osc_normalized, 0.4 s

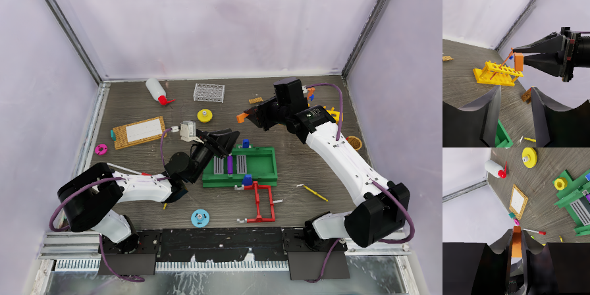R 338 -101 274, 66 39 -64, -55 -32 -77, 11. L 280 -39 256, 79 -56 24, -57 -53 63, 39. Camera -171 -29 950, 50 2 -87, -1 -100 -3

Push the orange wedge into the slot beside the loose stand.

[0.000, 0.000, 0.000, 0.000, 0.000, 0.000, 1.00, 0.000, 0.000, 0.000, 0.000, 0.000, 0.000, 0.14]
